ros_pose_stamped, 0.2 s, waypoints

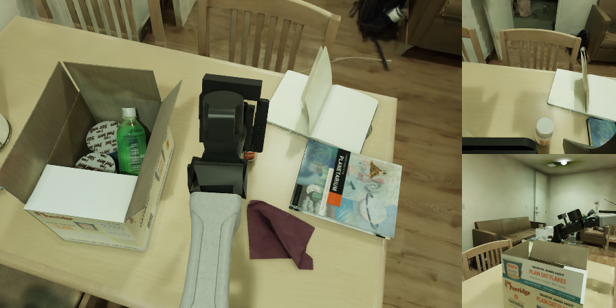R 549 102 234, 90 10 -43, 11 -99 0, 69. Camera 145 0 814, 50 14 -85, 27 -96 0
pose: {position: {x: 0.5487, y: 0.1023, z: 0.2339}, orientation: {x: -0.844, y: -0.047, z: -0.533, w: 0.027}}
gripper: {position: 0.0691}

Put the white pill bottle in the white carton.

pose: {position: {x: 0.5733, y: 0.0884, z: 0.1539}, orientation: {x: -0.818, y: -0.042, z: -0.572, w: 0.033}}
gripper: {position: 0.0694}
